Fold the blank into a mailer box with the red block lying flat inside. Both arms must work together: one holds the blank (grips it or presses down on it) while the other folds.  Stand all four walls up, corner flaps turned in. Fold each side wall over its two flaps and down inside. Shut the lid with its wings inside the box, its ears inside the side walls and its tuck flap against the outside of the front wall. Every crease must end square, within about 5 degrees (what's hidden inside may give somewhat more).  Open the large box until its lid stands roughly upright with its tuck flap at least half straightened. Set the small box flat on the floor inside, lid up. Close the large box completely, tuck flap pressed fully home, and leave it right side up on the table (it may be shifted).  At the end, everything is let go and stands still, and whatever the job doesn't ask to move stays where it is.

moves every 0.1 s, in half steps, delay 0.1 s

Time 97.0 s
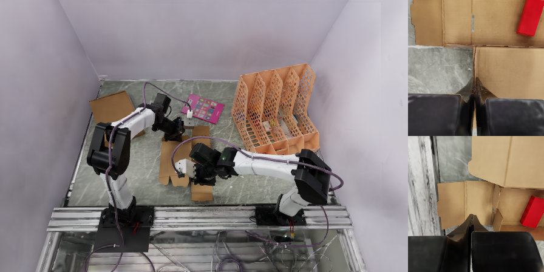C558 R505716323452588497495501600000 L485716375568574500502498400001

R511492474501506504500
R511502482502506499500
R514500485503506501500
R514496483503506501500
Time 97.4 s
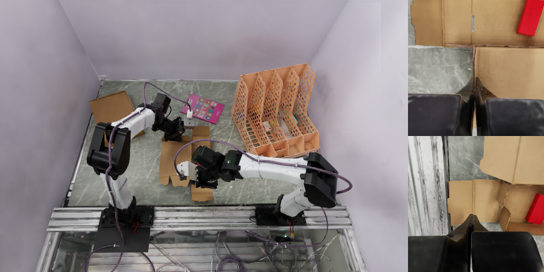C558 R506714320450587497495501600000 L485716375568574500502498400001

R517494480503506501500
R515494481503506501500
R516498484502506499500
R516502491502506499500
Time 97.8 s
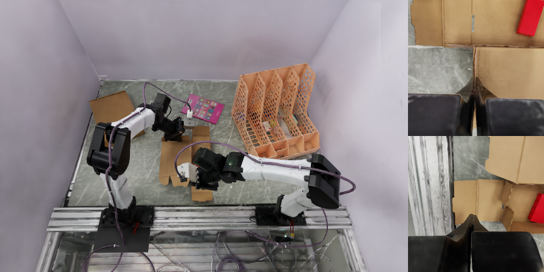C558 R506713318449586497495500600000 L485716375568574500502498400001

R515504493501506497500
R515506493501506497500
R515504493501506497500
R513504494502506499500
R511502496
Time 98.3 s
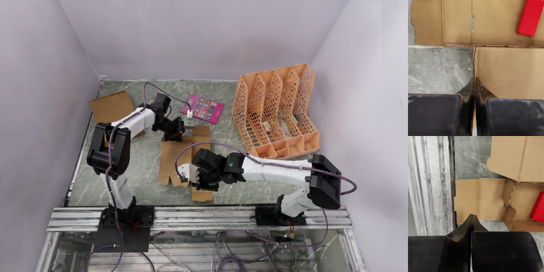C558 R506713318449586497496501600000 L485716375568574500502498400001

R506500498
hold
hold
hold
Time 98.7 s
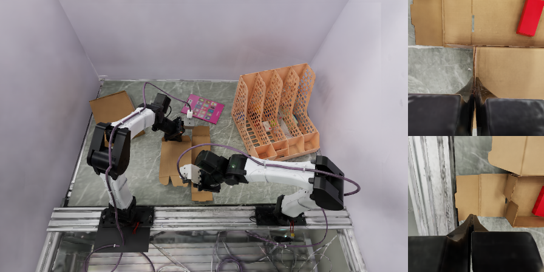C558 R508713317450587499498500600000 L485716375568574500502498400001

hold
hold
R496500501
hold
hold
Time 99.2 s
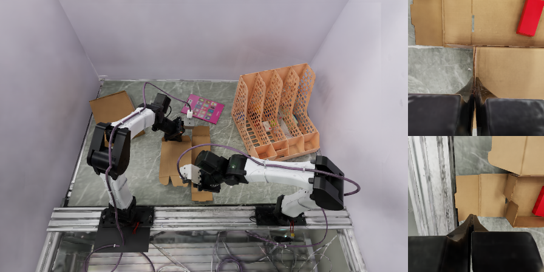C558 R508713317450586499498500600000 L485716375568574500502498400001

hold
hold
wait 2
R494504495513500500540
R489508491525500500540
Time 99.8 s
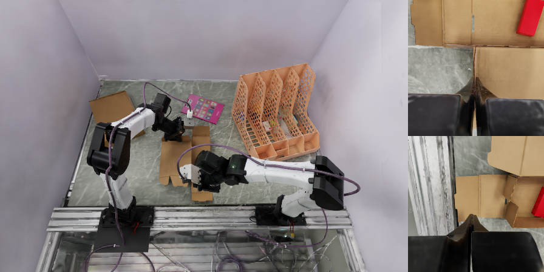C558 R508713317449586500498499600003 L485716375568574500502498400001

R483512486535500499540
R479508494540504502528
R482508508535508504524
R489512518527510504513
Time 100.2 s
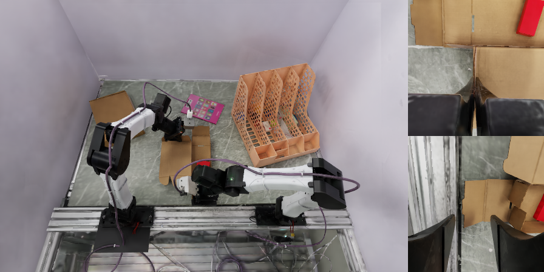C558 R506716312450586509492486599059 L485716375568574500502498400001

R495518523520510504500 L498500501
R495524518516508503500
R493528513511506503500
R493530511509506501500 L500502500
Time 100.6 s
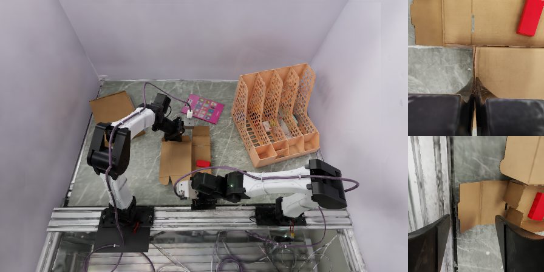C558 R506719313449584517495477597066 L485716375568574500502498400001

R493530511506506500500
R495524510504506501500
R496522508
R496520508
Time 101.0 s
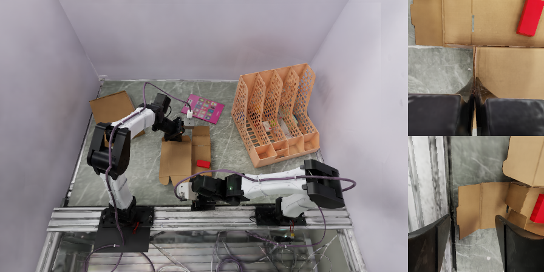C558 R505722314449584519495475597066 L485716375568574500502498400001

R496524508
R498528507
R500526506
R500520506
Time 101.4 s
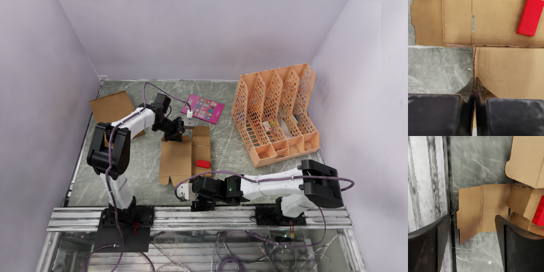C558 R505724314448583520496474597066 L485716375568574500502498400001

R498512507
R498510507
R500510506
R500510506
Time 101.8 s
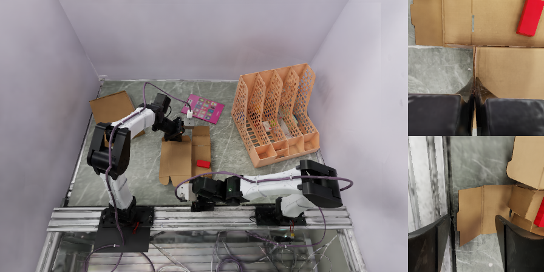C558 R505725314447583520496474597066 L485716375568574500502498400001

R502510506
R501504504
hold
hold
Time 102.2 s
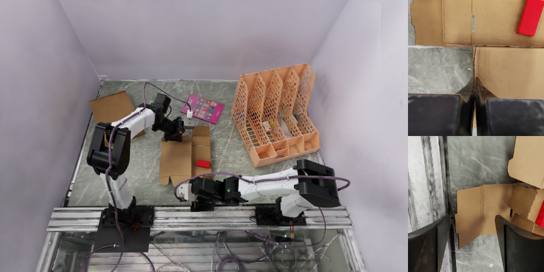C558 R505727315449583521497474596066 L485716375568574500502498400001

R499496504494500500460
R498496507487498500460
R497494511481498500460
R496492514475498500473
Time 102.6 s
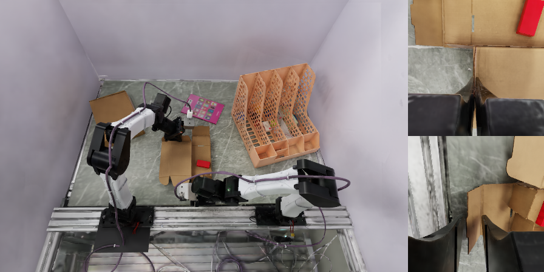C558 R505727315449583521498475597027 L485716375568574500502498400001

R494490506479496498478
R492490502477492499493
R494490502472492498500
R495490504475492500500
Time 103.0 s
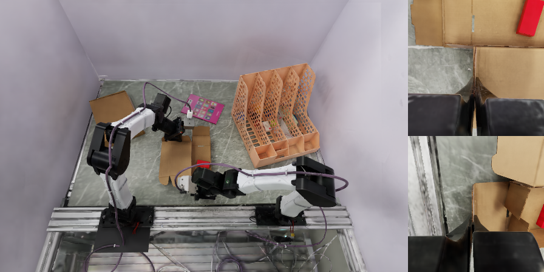C558 R506727318450585513501485599001 L485716375568574500502498400001

R494490502477492499500
R494490502481492500500
R494490502485492500500
R494490502492492501500
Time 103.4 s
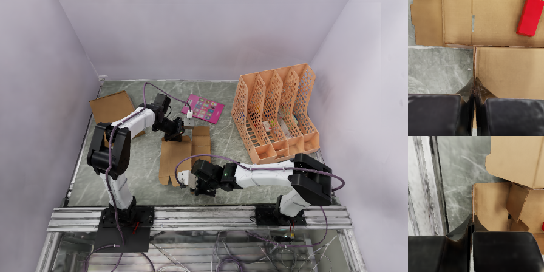C558 R505727319450587503501497600001 L485716375568574500502498400001

R494488502496492501500
R494488502498492501500
R494488502498492501500
R494490502498492501500
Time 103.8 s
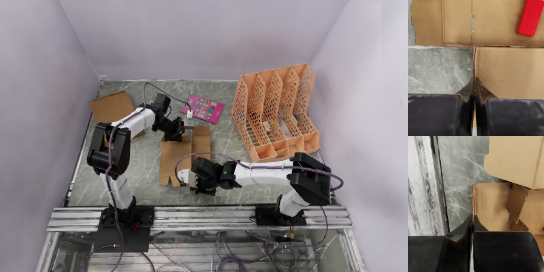C558 R505727319450587501501499600001 L485717375568574500502498400001

R496492499499494503500
R495494497
R494496495
R494496495
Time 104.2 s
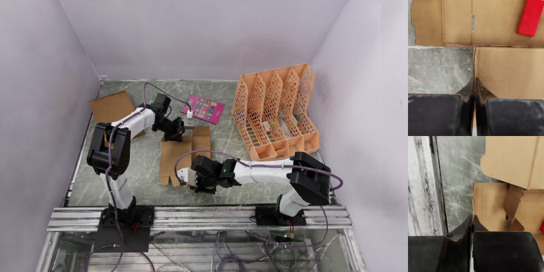C558 R505726320451587500499499600001 L485717375568574500502498400001

R494496495
R494496495
R494496495
R495498497
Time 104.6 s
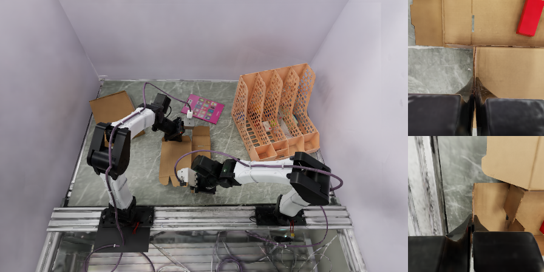C558 R505726319451587500498499600001 L485717375568574500502498400001

R495496497
R496496499
R496498499
R496498501
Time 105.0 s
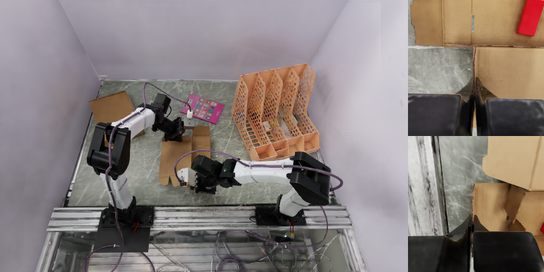C558 R505726319451587499498500600001 L485717375568573500502498400001

R496498501
R496498501
R496498501
R496498501
R496498501
R496498501
R496498501
R496498501
R496498501
R497490503 L496500501
R497482503 L494500500
R497472505 L494500500
R497460509 L494500502
R499452515 L494500502
R504450518 L497498503
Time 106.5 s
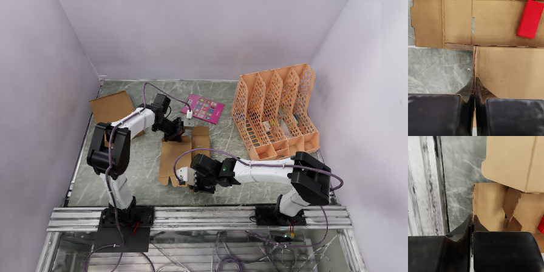C558 R504724319450586499498501600001 L485717375568573500502498400001

R505452522
R506454525
R507458529
R510462531
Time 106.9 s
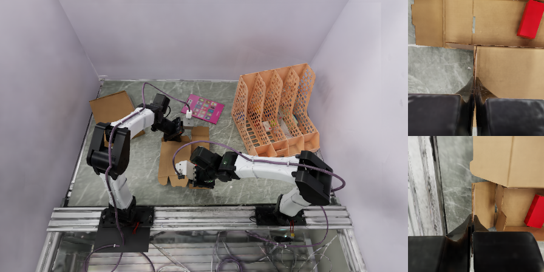C558 R503719323449586499499500600001 L485717375568573500502498400001

R511472528
R512478525
R510486520
R509494514496498495500
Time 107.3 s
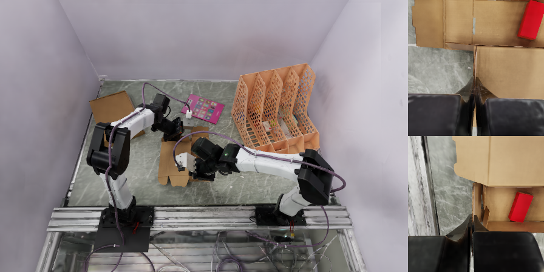C558 R503713329448585501499498600001 L485717375568573500502498400001

R508500512496498495500
R506504513496498493500
R507504510496498495500
R507504510496498495500
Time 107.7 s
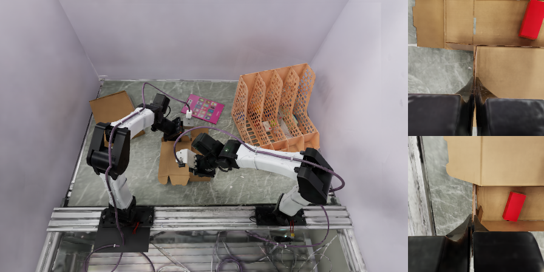C558 R503712332448585501499498600001 L485717375568573500502498400001

R507506510496498495500
R506506506498498494500
R506506505498498494500
R506506500498498494500
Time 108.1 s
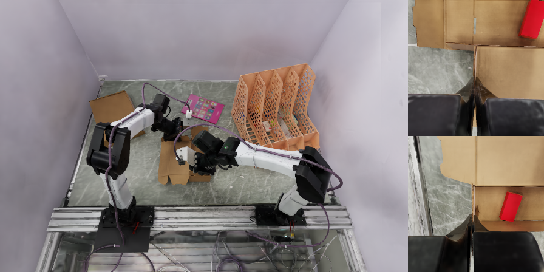C558 R503711333447585500498499600001 L484717375568573500502498400001

R507506502498500494500
R506506500498498494500
R506506500498498494500
R506506500498498494500
R506506500
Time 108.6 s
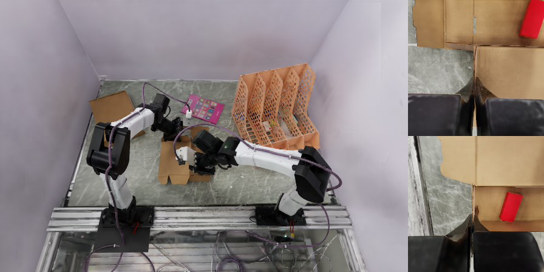C558 R503711333448585500498499600001 L484717375568574500502498400001

R506506500
R506504500
R504504501
R504504501 L501498504
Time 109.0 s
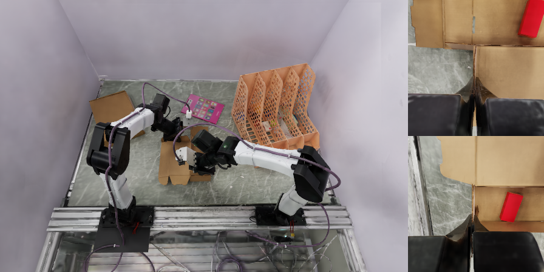C558 R504712333449586499497500600001 L484717375568574500502498400001

R504502499 L501498504
R504502499 L501498504
R504502499 L501498504
R504502499
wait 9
L496498501
L494498500
L492498501
L490498501
L490498501
L490498501
L490498501
L490498501
L490498501
L492498502
L494498502
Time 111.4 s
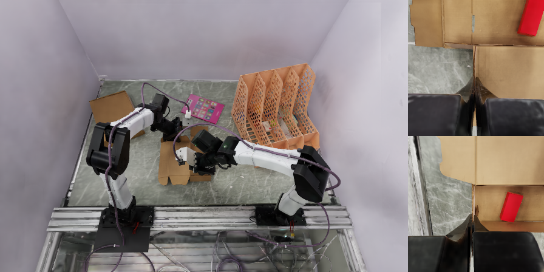C558 R504712333449586499497500600001 L484717375568574499502497400001

hold
hold
hold
hold
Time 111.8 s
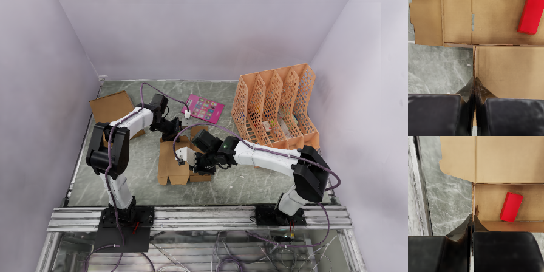C558 R504712333449586499497500600001 L483717375568573499502497400001

L498498501
L498500501
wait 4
R497496499499502498540
R495492497500502500540
R493478498500502500540
R489464499501500502518
